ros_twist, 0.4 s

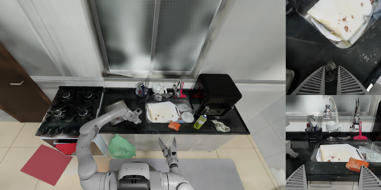R 338 -255 189, 93 2 -36, 2 -100 0, 119. L 572 -20 68, 30 -30 -90, -71 -71 -1, 27. Camera -72 -16 1268, 63 -3 -77, -1 -100 3

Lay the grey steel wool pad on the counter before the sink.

right_twist: {linear: {x: 0.000, y: 0.000, z: 0.000}, angular: {x: 0.00, y: 0.00, z: 0.00}}
right_gripper: {position: 0.119}
left_twist: {linear: {x: -0.045, y: -0.100, z: -0.017}, angular: {x: 0.00, y: -0.02, z: 0.01}}
left_gripper: {position: 0.020}
